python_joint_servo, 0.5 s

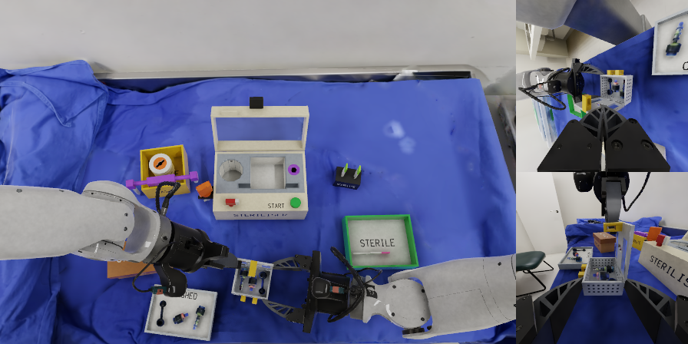R joints -19 -36 -58 -114 34 -35 -17, 188 -6 46, 18 94 -28, 98 -19 0, 60. L joints -36 -44 77 -128 36 -18 12, 220 62 119, -13 -69 -71, 13 70 -71, 0. Camera 115 21 825, 37 0 -93, -1 -100 0
right.servo_j([-0.332, -0.632, -1.007, -1.992, 0.590, -0.606, -0.297])
right.gripper.move(0.060)
left.servo_j([-0.633, -0.773, 1.352, -2.237, 0.627, -0.307, 0.213])
left.gripper.move(0.000)

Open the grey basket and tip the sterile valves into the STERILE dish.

right.gripper.move(0.019)
left.servo_j([-0.593, -0.827, 1.280, -2.150, 0.574, -0.348, 0.232])
